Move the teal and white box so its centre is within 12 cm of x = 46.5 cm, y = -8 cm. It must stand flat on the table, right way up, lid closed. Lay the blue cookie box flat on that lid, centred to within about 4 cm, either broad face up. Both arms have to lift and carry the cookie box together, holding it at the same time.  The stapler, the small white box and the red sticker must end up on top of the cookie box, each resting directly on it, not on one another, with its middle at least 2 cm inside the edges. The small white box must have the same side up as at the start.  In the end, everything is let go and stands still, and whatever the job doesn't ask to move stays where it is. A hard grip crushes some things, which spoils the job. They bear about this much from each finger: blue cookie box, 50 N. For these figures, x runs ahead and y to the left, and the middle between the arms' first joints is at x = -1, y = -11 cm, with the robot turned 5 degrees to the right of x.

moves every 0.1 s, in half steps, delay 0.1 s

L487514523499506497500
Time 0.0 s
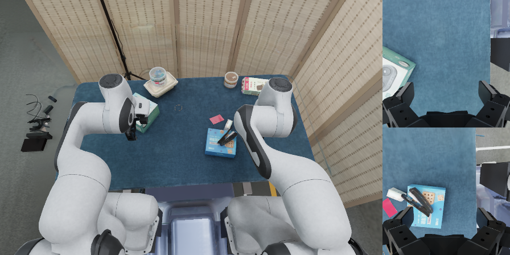C563 R566720353500600498497498400085e564634236 L441718357501600501500501400085e439634237

L476528547498510496500
L473530547498510496500
L466540562494512494500
L462546571494516494500
L456550581494518494500
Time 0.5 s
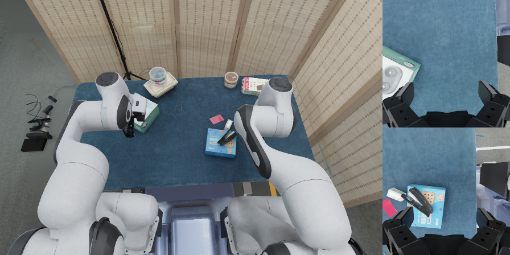C563 R566720353500600498497498400085e564634236 L439721361504600502496502400085e439632242

L465542568493514496500
L465544570493516496500
L466546576494518494500
L463548584494520491500
L472542570494516491500
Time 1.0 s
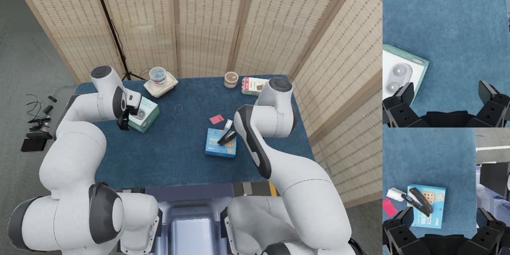C563 R566720353500600498497498400085e564634236 L431728374507600500486501401085e437627260

L472546575494516491500
L471548579494518491500
L468552587495522489500
L474544572496518492500
L472548575496518492500
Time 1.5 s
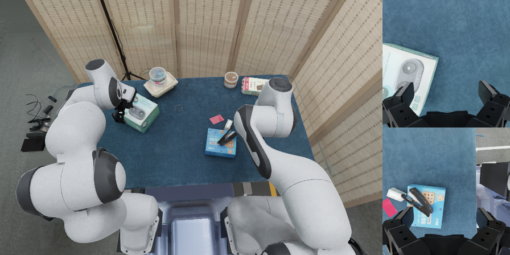C563 R566720353500600498497498400085e564634236 L425735385512599497476500403085e436626278

L471550579496520492500
L467552586495524489500
L471546572496520492500
L468550573494520491500
L467550574492524490500
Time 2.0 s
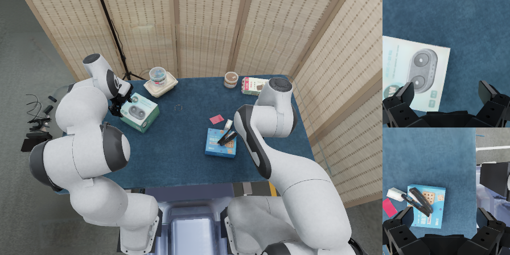C563 R566720353500600498497498400085e564634236 L420741396515599495466500406085e435628294

L462552578492526487500
L467544564491522489500
L463548567492518490500
L462550571492516490500
L460552579494516491500
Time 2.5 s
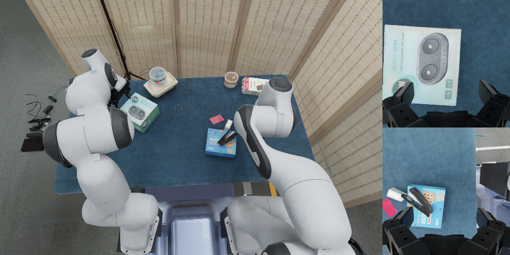C563 R566720353500600498497498400085e564634236 L414749407518598491454500411085e435634310

L468544565494512491500
L470548567494508494500
L475546563494506494500
L476544561496504495500
L480540556496504495500
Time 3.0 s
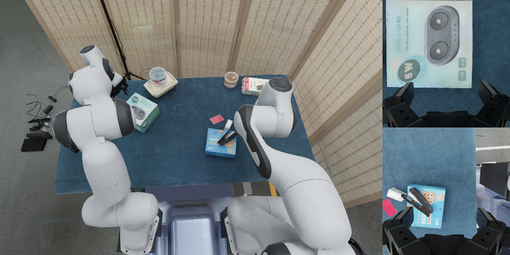C563 R566720353500600498497498400085e564634236 L407756419520597488449500414085e432644324

L482536548496502495500
L491526532497502493500
L494522527497502493500
L494520523497502493500
L496520521497502493500
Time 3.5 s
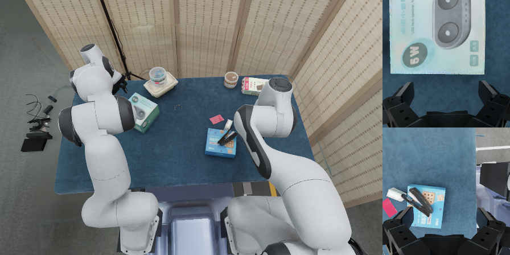C563 R566720353500600498497498400085e564634236 L404761426520597488448500414085e430650331

L497520519497502493500
L497522519497502493500
L497522519496502495500
L498522518496502495500
L500518514497502493500
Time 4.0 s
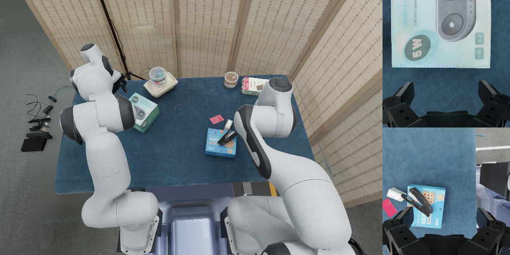C563 R566720353500600498497498400085e564634236 L402763429520597487448499414085e429653334

L501514510497502493500
L503510507499502494500
L502508504
L505508503
L503508502
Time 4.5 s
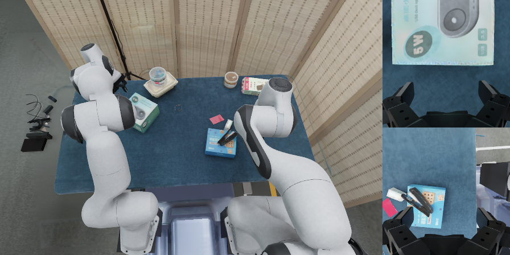C563 R566720353500600498497498400085e564634236 L402764430520597487448499415085e429654335

L503508502
L502506501
hold
hold
hold
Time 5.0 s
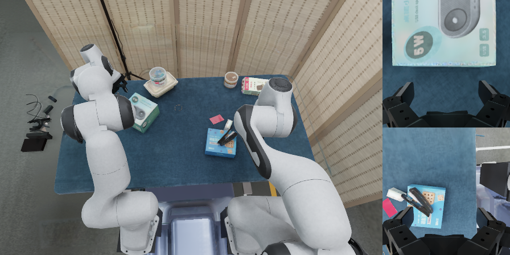C563 R566720353500600498497498400085e564634236 L402765430522597487447500415085e428656336

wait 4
L499524497
L501552496
L500580493
L499600494
L498598496502502501500
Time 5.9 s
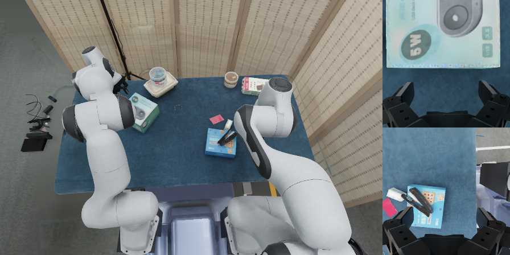C563 R566720353500600498497498400085e564634236 L403771429523596485447499415085e428658338

L508582491
L519564486
L538536479
L553518471
L569504462505500503500
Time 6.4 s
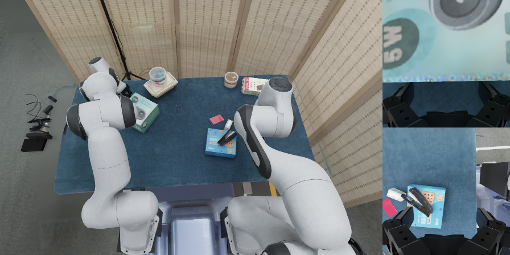C563 R566720353500600498497498400085e564634236 L406785427523596484446499416085e428662341

L585494448
L584490446
L591490438
L592490434
L581490439502494504500
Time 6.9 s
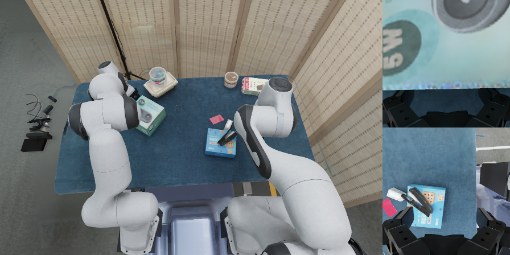C563 R566720353500600498497498400085e564634236 L416786423523596485445500417085e432658339

L584490436502494504500
L588490433502494504500
L578490437
L577492438
L569492443
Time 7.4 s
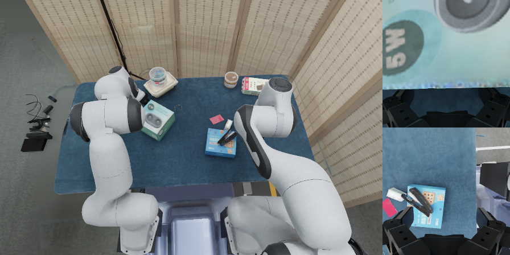C563 R566720353500600498497498400085e564634236 L432786415523596485445500416085e437652334

L563492446
L554492452
L542492458
L534492463
L530492465
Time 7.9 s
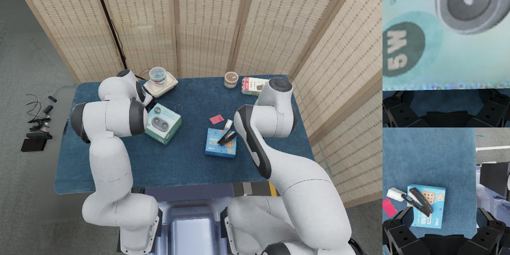C563 R566720353500600498497498400085e564634236 L441786410523596485445500416085e440648330

L528494468
L530494469
L530494469
L530494469
L529494471
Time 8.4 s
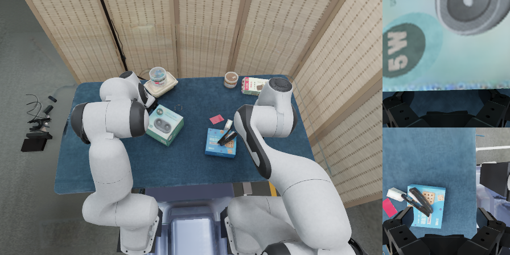C563 R566720353500600498497498400085e564634236 L444785408523596485445500416085e441647329

L522494474
L517494478
L513496480
L511496481
L511496481
L511496481
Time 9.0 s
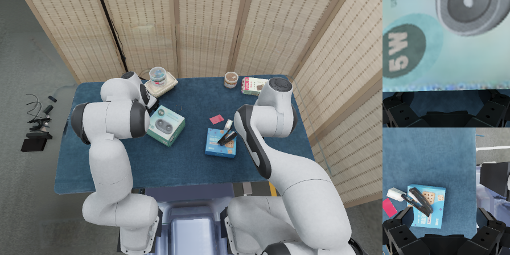C563 R566720353500600498497498400085e564634236 L446785407523596485446500416085e442646328

L511496481
L508496484
L504496491
L498498496
L494500501
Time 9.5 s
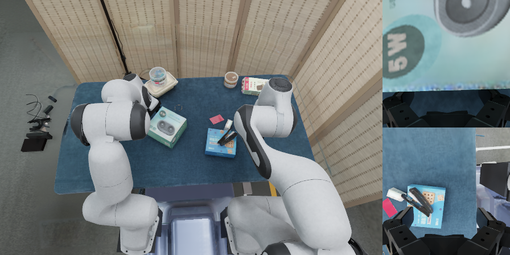C563 R566720353500600498497498400085e564634236 L448785404522597486447500415085e442644326

L495500504
L494502506
L494502506
L494502506
L495502504
L497502505
L497502505
L498502503
L499502504
L499502504
L499502504
R497514501500508500500 L485486512
R494528501502514501500 L472470520
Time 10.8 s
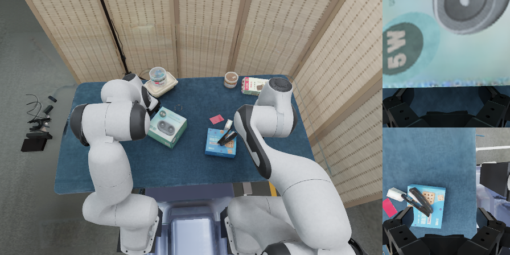C563 R566720353500600498497498400085e564634236 L447784404522597487447500415085e442644325

R492544502502522501500 L471442519500506500500
R487558501501528503500 L475420512499508502500
R487560501501528503500 L483410503501510503500
R487562501501530503500 L503402492501510503500
R489562502502530504500 L517398482499510504500
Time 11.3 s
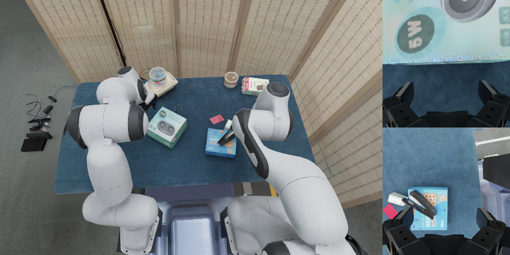C563 R565726353499600499485499401085e564634237 L444775409521597488445501416085e442642323

R489560502502530504500 L527402477499510504500
R490558501501532503500 L550424471500510507500
R490556501501532503500 L571448466500510507500
R490556501501532503500 L585466458500510507500
R492542502501524503500 L565484459500506507500
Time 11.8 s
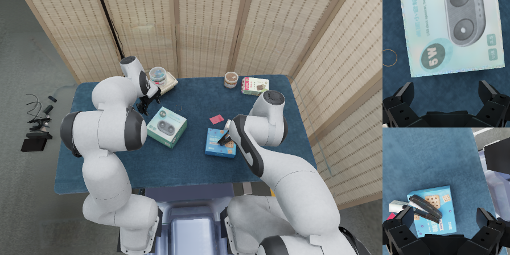C563 R563735354497600501468500405085e562632240 L451760408519598488439502421085e443636314

R493542500501522503500 L565492459500506507500
R492542502501524503500 L566496462503508507500
R492548502501528503500 L575500463506510509500
R493540500501522503500 L559500469506506509500
R494542498501524503500 L563502470506506509500
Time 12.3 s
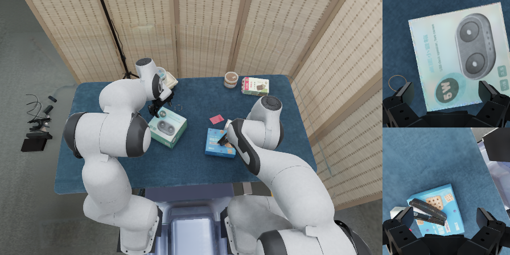C563 R562741354495600503455501411085e561631242 L466759404516598487434501425085e446635311

R493542500501526503500 L566504469507506507500
R493546500501528503500 L576506469507508507500
R494538498499522502500 L557504473506506506500
R494540498499524502500 L562506472506506506500
R494540501501526503500 L564508473506506506500
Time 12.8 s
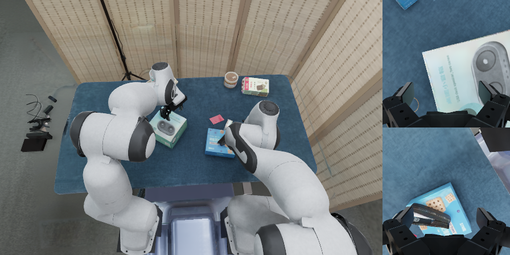C563 R561746354494600505444501417085e561630246 L480761400513598488430501428085e450635310

R494544501501528503500 L574512472507506507500
R496536499500522500500 L557510476506504506500
R495536497499522502500 L563514477504504508500
R494536498501526503500 L567518479506506509500
R494540498501528503500 L577524479507508507500
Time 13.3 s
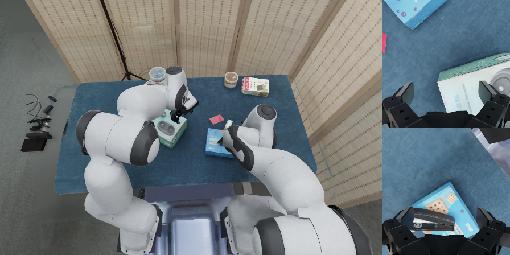C563 R560751355494600506433500426085e560629249 L493762396511599490427501431085e453635309

R497534498502522501500 L560520485506506506500
R497540498500520500500 L565522486506506506500
R494546498499520502500 L568522488507508507500
R493554500499522502500 L582524489507510507500
R494546498499516502500 L567520494506506506500
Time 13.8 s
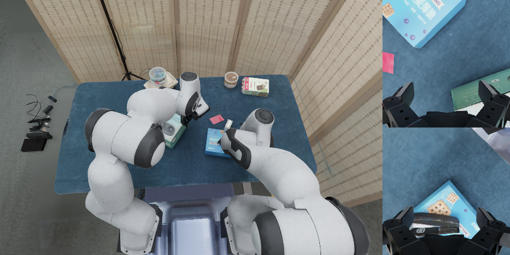C563 R559756355494599508425501434085e560628253 L504765392508599491424500435085e457636310

R494552498499512502500 L567522494505504503500
R491554499499508502500 L560522497505502503500
R491556499 L557522497505502503500
R488554497 L554520498505502503500
R488548497 L549518499
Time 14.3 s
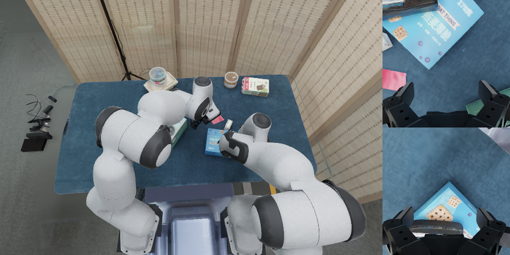C563 R559764355494599509421501439085e560626262 L518768389505600493421500439085e462638312

R487536498 L535514502
R487532498 L527514503
R487526498 L521514504
R487526498e491500535 L521514504
R487526498e491500535 L522514503
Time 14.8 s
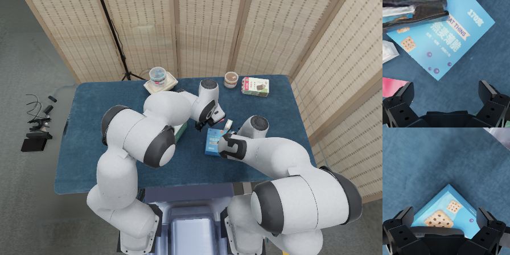C563 R558768355494599509420500439085e560626269 L523770388505600493420500439085e464640313

R489526498 L523516501
R497526498 L524516499
R501522498 L522514500
R503518499 L517510504
R503514499 L511506505
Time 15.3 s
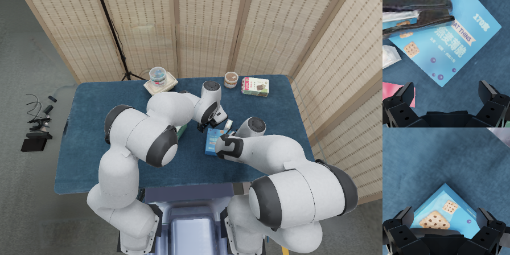C563 R556771355493599509420500440085e560626272 L525772387505600493420499439085e466641314

R502512501 L508504506
R502510501 L508504506
R502510501 L507504504
R502508501 L507504504
R502506501 L503502502
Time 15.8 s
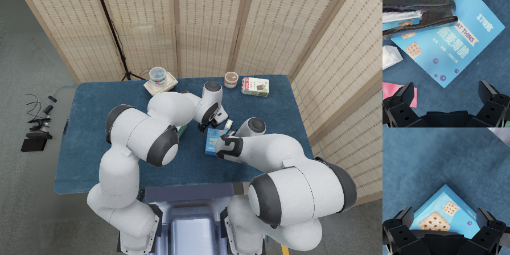C563 R557772355493599509420500440085e560626274 L527772388504600494421500439085e466641314

hold
hold
R498498503
R498498503
hold
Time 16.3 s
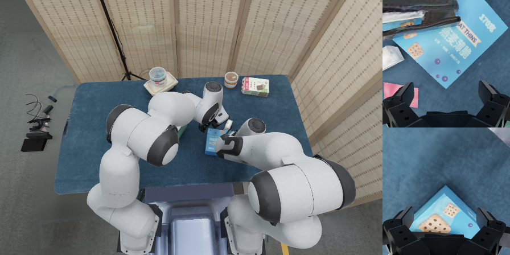C563 R557773355493599508421500439085e560626275 L527773388504600494421500439085e466642315

hold
hold
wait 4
R499518497 L500518500
R499538497 L501538498
R499558497 L501558498
